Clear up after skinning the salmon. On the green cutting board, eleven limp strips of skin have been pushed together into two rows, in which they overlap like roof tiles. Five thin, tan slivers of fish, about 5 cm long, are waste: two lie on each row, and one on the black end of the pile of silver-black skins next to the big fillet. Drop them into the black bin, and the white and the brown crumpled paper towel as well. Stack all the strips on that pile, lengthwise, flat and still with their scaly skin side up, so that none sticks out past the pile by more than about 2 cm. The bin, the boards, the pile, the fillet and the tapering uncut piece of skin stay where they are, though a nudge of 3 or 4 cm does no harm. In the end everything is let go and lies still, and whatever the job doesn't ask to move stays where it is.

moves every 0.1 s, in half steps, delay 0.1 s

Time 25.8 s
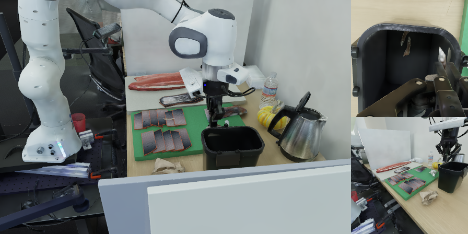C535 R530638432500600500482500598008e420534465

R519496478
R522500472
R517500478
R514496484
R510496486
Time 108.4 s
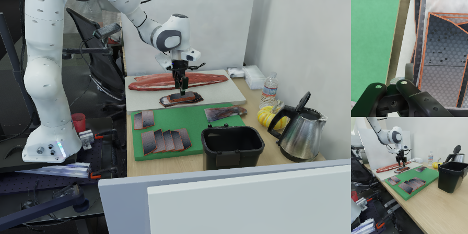C535 R503669537499600499462500593067e421537485

R469502463504464502500
R467498462504464502500
R467500462504464502500
R468500461504466502500
R468500461502466503500
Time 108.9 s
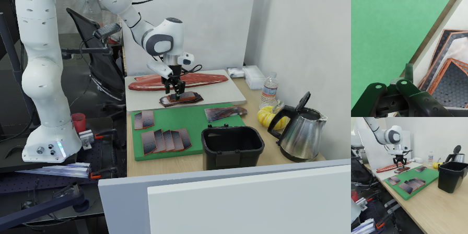C535 R494669527496600501433497574067e414533481

R468498461502464503500
R467498462501464502500
R465500460503464501500
R465500460504464502500
R470500460504466502500
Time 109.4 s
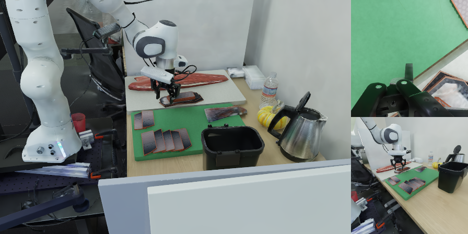C535 R486669517493600500412494547067e406530478

R470500460502466503500
R467500462502464503500
R467498459502464503500
R471498462503468501500
R475500468501474502500
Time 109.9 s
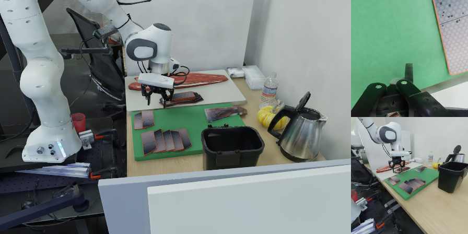C535 R478669507490600500402490515067e398528476

R481502477501480502500
R491500486501490502500
R493498488500490500500
R490500488500488500500
R489500486500490500500
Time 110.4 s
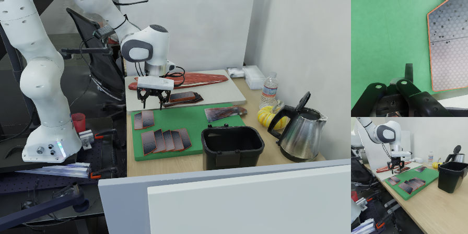C535 R474669502489599499401489499067e394528475

R490500485500490500500
R491500486500488500500
R490500488500490500500
R494500490500492500500
R497500495
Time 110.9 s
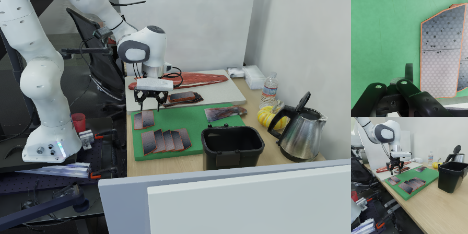C535 R471669499489599499401489490067e391527474

hold
hold
hold
R498518497
R495532496
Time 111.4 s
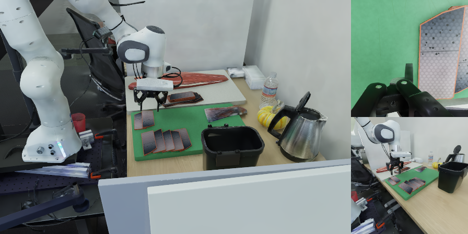C535 R471669499489599498401489489067e392527474

R495534496
R499526498
R500518500
R500520500
R500518500
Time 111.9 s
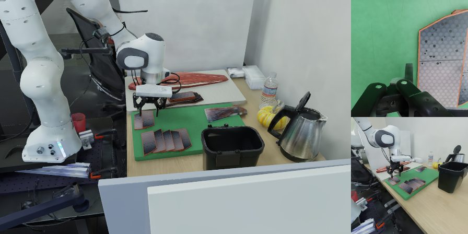C535 R470676498489599498401488489067e397528474

R499516498
R499516498
R500516500
R500510500
R500504500501500497490
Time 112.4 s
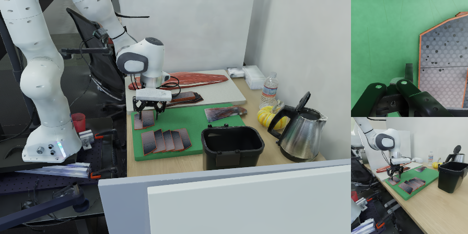C535 R469680498489599498401488489067e400529475

R500502500501500497490
R500502500500500500480
R500500500500500500489
R503500501500500500490
R500502500500500500493
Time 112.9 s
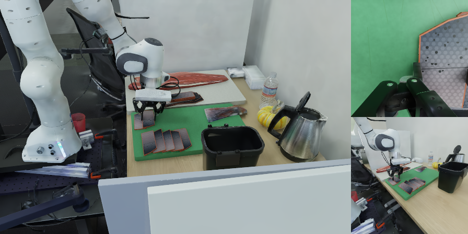C535 R469680498489599498401489489051e400529475

R500502500500500500494
R500500500500500500494
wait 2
R505476504500500500460
R508454509
R510438515500516500490
R509442518499530498490
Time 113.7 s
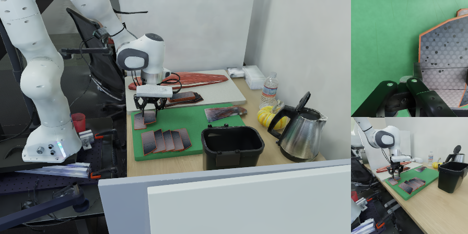C535 R471674499490599499401490491051e397528475

R518460529499536498490
R526472538497538499490
R536484546497536499490
R540490548497536499490
R542492547498538497490
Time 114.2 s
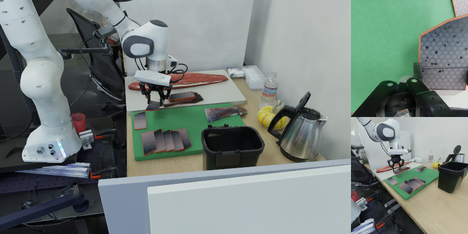C535 R478666508492600500404492525051e394528475

R540490548498538497490
R540490548496538498490
R541490550497538499490
R543490549497536499490
R542490547498536497490
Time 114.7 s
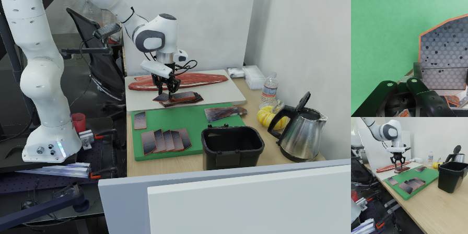C535 R489663521495600501419495558051e404530478

R540488548496538498490
R538490549497538499490
R540490548497538499490
R542490547496536498490
R537496543496536498490
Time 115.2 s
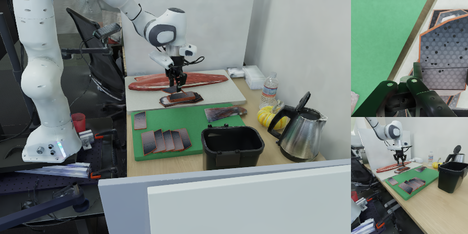C535 R499661533497600501445498583051e413533481

R535500540496538498490
R522524524498534497490
R510536512499526498490
R502534503499516498490
R504524500499506498490
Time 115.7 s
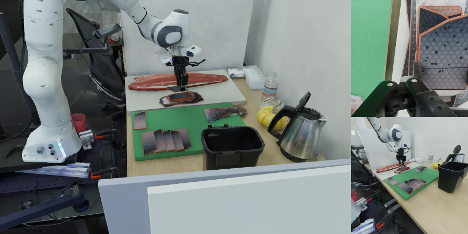C535 R505666541499600500471500596051e421537484

R501518502
R500522500
R502518499
R500512500
R500512500
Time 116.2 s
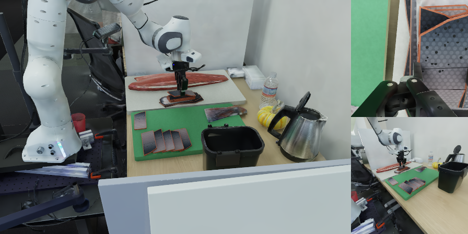C535 R505671541500600500473500596051e424539485

R500514500
R500516500
R500506500500500500515
R500500500500500500515
R500496500500500500515
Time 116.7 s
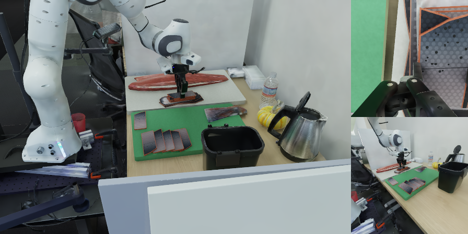C535 R505674541500600500473500596054e426540486

R500498500498500501509
hold
hold
hold
hold
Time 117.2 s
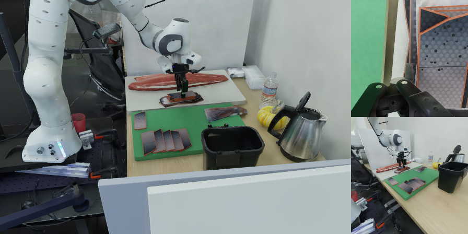C535 R505674541499600499473500596066e425539485

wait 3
R495480496500496500500
R489462490500492500500
R472466475500480500500
R460488463501468502500
R456506459503464501500
R458502460504464500500
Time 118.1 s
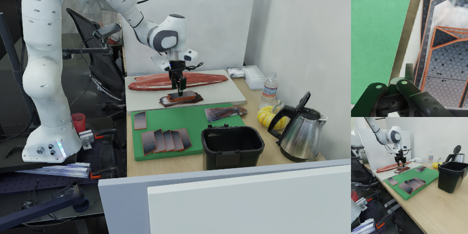C535 R500669535499600498456501590066e418535483

R457498461502464499500
R456500459502464499500
R458502460503466501500
R457500458503466501500
R458498460500464500500
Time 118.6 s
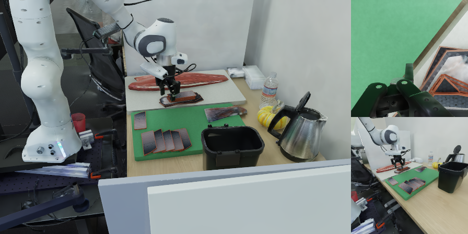C535 R489669524500600499428500570066e408531479

R457500461500464500500
R457500461503464501500
R459500457503464501500
R459500457502464499500
R458500460502464499500
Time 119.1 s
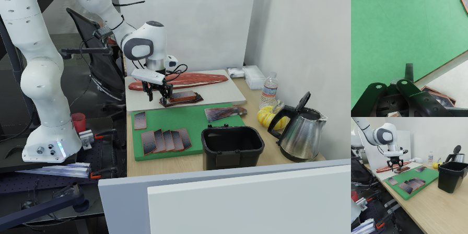C535 R478669514499600499409500541066e396528477

R457502461502464499500
R457500458502466499500
R460500463502468499500
R468500468502472499500
R475500476502478499500
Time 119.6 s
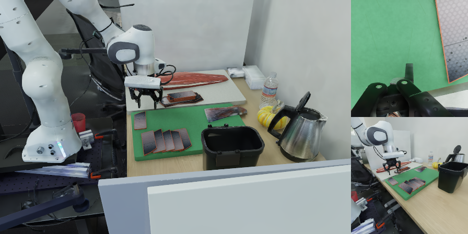C535 R468670504500600499400500509066e385527473

R487500487501490502500
R488500489501492502500
R486500490500488500500
R484500486502488499500
R488500489502490499500
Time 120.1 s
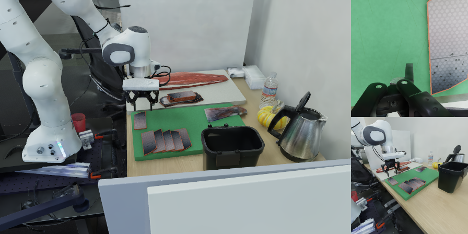C535 R464670500499600499400499497066e381527471

R491500489500492500500
R491500489500492500500
R488500489500490500500
R490500492502494499500
R495500496
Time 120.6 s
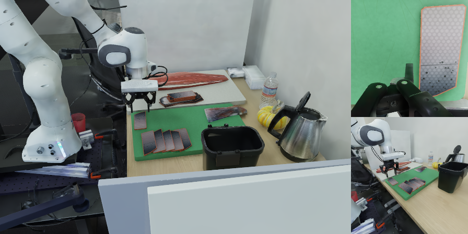C535 R461670497499600500401499489066e377527469

hold
hold
hold
R500518500
R500532500
R500534500
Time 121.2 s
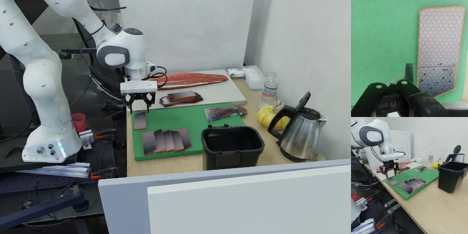C535 R461672497500600500401500489066e378527469

R503524501
R501518502
R500520500
R500518500
R502514499
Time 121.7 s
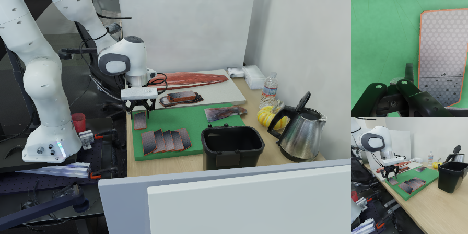C535 R461678497500600500401500489066e387527472

R501514502
R501518502
R501512502
R502504499499500498490
R500498500499500498490
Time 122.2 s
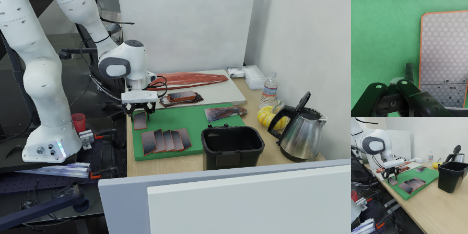C535 R461681497500600500401500489065e391527473

R500500500500500500480
R500502500500500500489
R502500499500500500491
R500502500500500500493
R500502500500500500493
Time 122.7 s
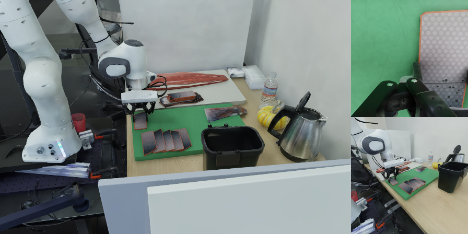C535 R461681497500600500401500489052e390527473

R500502500500500500493
R505478504500500500460
R507456507
R510436512500514500490
R511438514498528501490
R524458527498534501490
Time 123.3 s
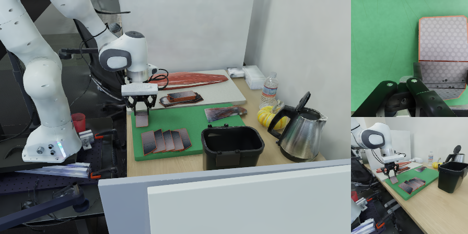C535 R463672499501600500400501496052e383527471

R537470536498536501490
R544482543501536502490
R545488545501536502490
R546488547498536501490
R545488549498536501490
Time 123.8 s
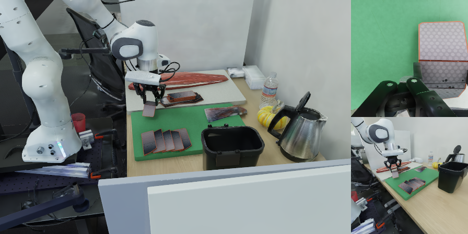C535 R473666509500600500405500530052e387527474

R548486546498536501490
R547486544500536500490
R547486544498536501490
R546486547498536501490
R548488546498536501490
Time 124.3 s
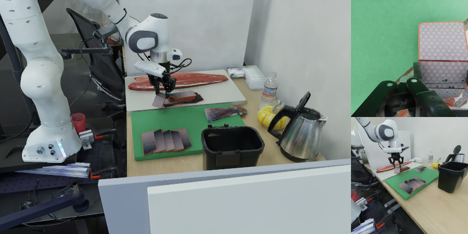C535 R486663521500600501421500561052e399529478

R548488546498536501490
R548486546498536501490
R548484546498536501490
R548486546497536499490
R545488545497536499490
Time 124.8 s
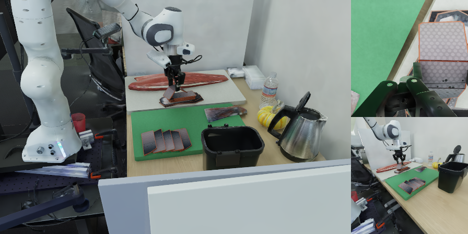C535 R498660534500600501446499584052e411532481

R537504536498536501490
R528520525498536501490
R514534510499522498490
R505532504499508498490
R500526496
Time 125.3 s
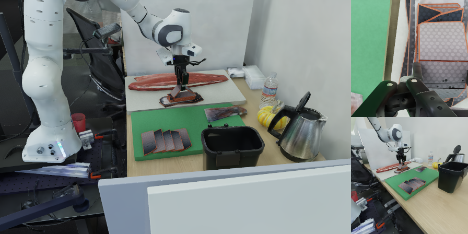C535 R505665541499600500470499596052e422537484

R502520496
R501516502
R500512500499502498490
R502512499
R501512497
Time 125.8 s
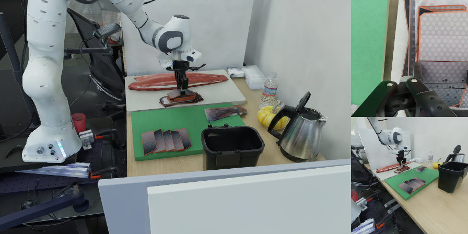C535 R505670541499600500472499596052e425539484

R500512500500502500490
R500508500
R502502499499502498515
R502498499499502498515
R499496498499500498515
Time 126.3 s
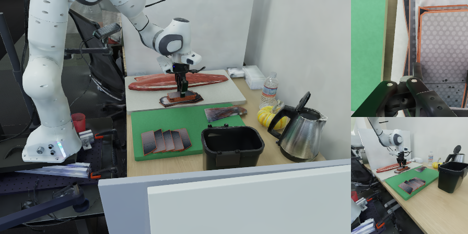C535 R505673541499600501473499596054e426540485

R499496498500500500508
R499496498
R499496498
hold
hold
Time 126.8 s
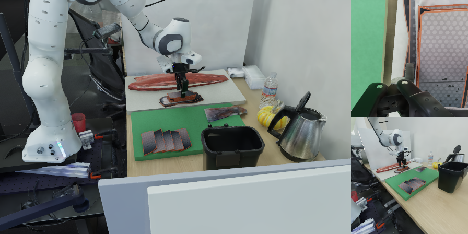C535 R506673541500600501473499596066e425539485

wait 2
R497480492500504500500
R495462484500508500500
R483468459500522500500
R474492443502532499500
R472508433502536496500
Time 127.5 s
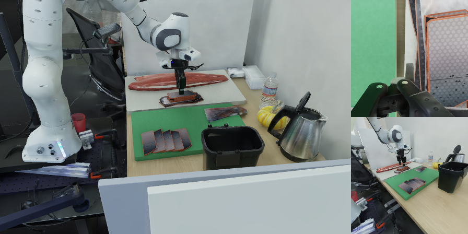C535 R503667535499600501485499599066e419536483

R473504439502536496500
R472498440502534499500
R473500439503534498500
R477502437502536496500
R473502439502536496500
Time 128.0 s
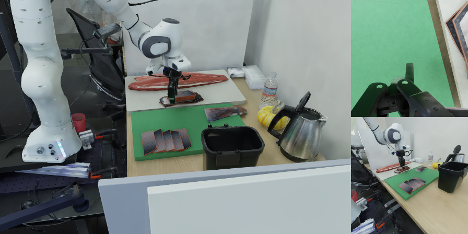C535 R496668518502600503519497598066e410531478

R473502439502534499500
R474502436503534498500
R475502438502536496500
R473502439502536496500
R473502439502534499500
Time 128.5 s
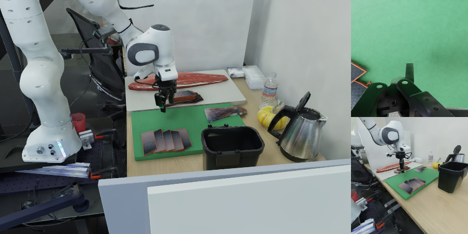C535 R489668502504600504551494586066e400529475

R475500438502534499500
R475500438501536497500
R473502439501536497500
R474502436503534498500
R475502438503534498500
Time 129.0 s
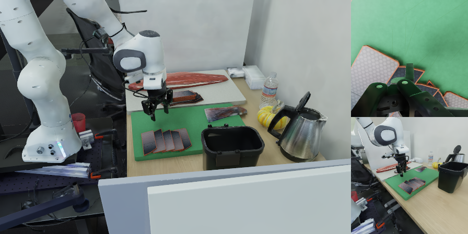C535 R482669485507600504576492564066e391527472

R475500438501536497500
R473500439501536497500
R477500441501532497500
R481502451502526499500
R486502464500520500500
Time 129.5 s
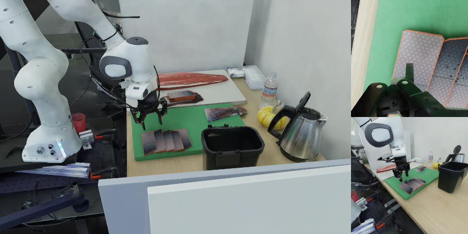C535 R476669469509599503592490537066e383527471

R494500480500510500500
R494500483499508498500
R493500481499512498500
R491500478499512498500
R493500481500508500500
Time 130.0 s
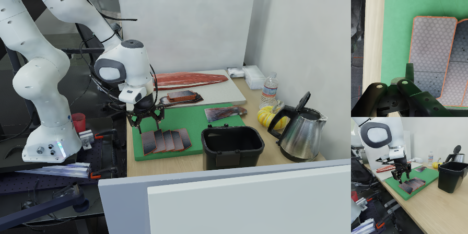C535 R473669463510599503596489525066e381527471

R495500484500506500500
R495500484500508500500
R496500486500508500500
R494500487500508500500
R496500490
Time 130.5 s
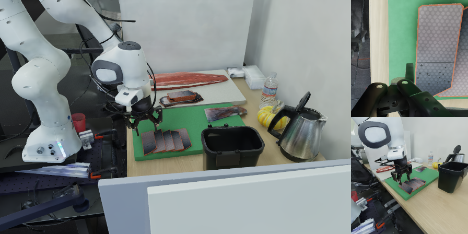C535 R472669460511599503598489518066e380527471

R498500497
hold
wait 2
R502518503
R504532507
R504534507
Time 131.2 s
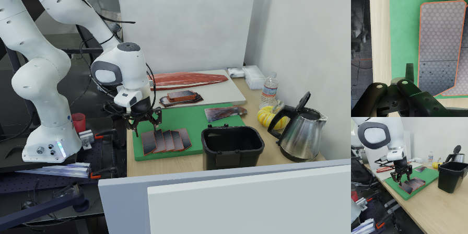C535 R472671459510599502598489517066e381527471

R505524504
R506516501
R505520504
R506518501
R504514502
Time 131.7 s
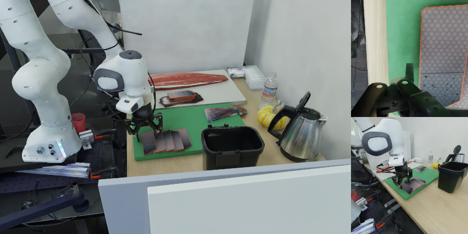C535 R472677460510599502598489517066e390527470

R503514501
R504516502
R503512501
R503504501499500498490
R503500501499500498490
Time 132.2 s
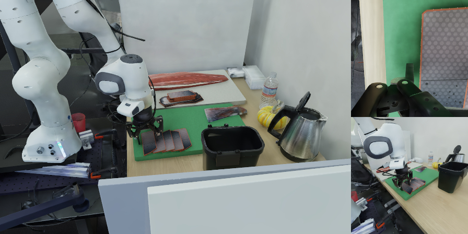C535 R473680460511599502598489517065e395528469

R500500500500500500481
R499502498500500500489
R501502497500500500491
R500500500500500500494
R500500500500500500494
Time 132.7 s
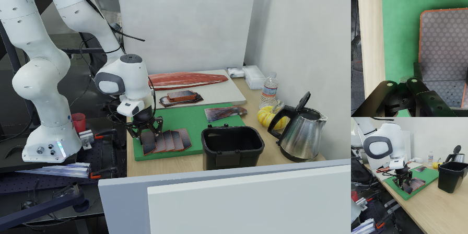C535 R473680460511599502598489517051e394527470

R500502500500500500494
R503478505500500500460
R504456510
R507436519498488501490
R506438525497474502490
R514458541498468504490
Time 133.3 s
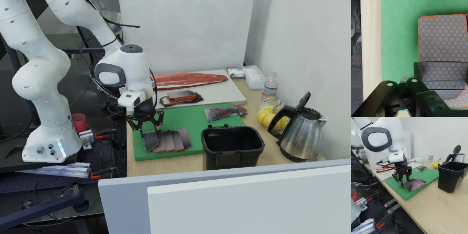C535 R474671463511599502596489524051e385527471

R520474554499466503490
R525486562498466501490
R525492562498468501490
R526492564498468504490
R528492563498468504490
